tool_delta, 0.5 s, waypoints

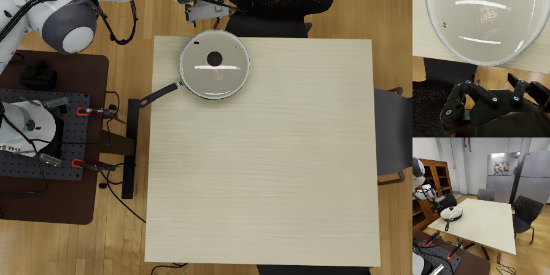R 2 1033 555, 8 98 -16, -99 5 -14, 87. Camera 1103, 0 99 10, 100 0 0

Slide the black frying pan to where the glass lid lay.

R508491532503498500501
